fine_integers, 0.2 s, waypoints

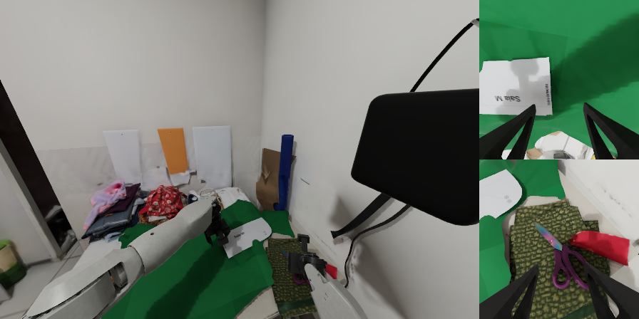R 608 -198 90, 66 -13 -74, -20 -98 0, 69. L 718 166 91, 3 -8 -100, -45 89 -9, 70. Base. Camera 146 61 727, 94 0 -34, 0 -100 0
60809,-19808,8981,28581,-2831,10945,6868,71807,16551,9118,-7273,30375,-1347,7014,0,0,0

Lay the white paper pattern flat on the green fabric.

60809,-19833,8980,28580,-2845,10941,7002,71815,16551,9132,-7269,30378,-1345,6956,738,132,-79
